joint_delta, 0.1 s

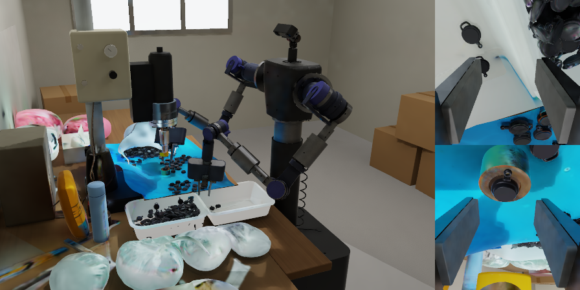R joints 121 -88 -74 -94 27 103 131, 538 -182 165, 30 52 -80, -87 50 -1, 36. L joints 50 84 -58 -94 -38 110 -128, 452 170 126, 0 -24 -97, 93 -35 9, 36. Camera 935 1678 930, -32 -88 -34, -94 34 0

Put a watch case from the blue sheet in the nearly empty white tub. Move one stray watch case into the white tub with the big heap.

R500500500500500500500499 L534508473450523536407498
